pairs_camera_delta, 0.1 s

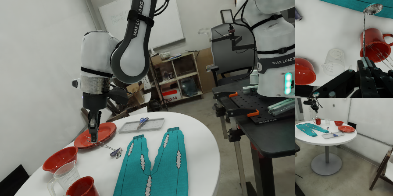R -180 139 580, -9 96 25, 18 26 -95, 1. Camera 439, -30 -90 -30

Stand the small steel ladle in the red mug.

position x=-43 y=+7 z=-20 rotation rx=+2.0 ry=+6.6 rz=+11.1 grip=-1
